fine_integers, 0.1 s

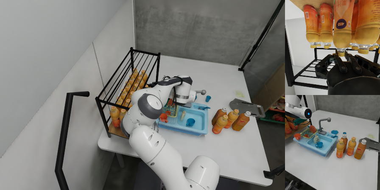R 645 254 319, 29 94 -16, -96 29 0, 32. Camera -149 173 1152, 65 9 -76, 13 -99 0
64526,25421,31911,-10841,14652,9219,3170

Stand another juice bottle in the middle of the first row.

64445,25480,32109,-10788,14534,9256,0
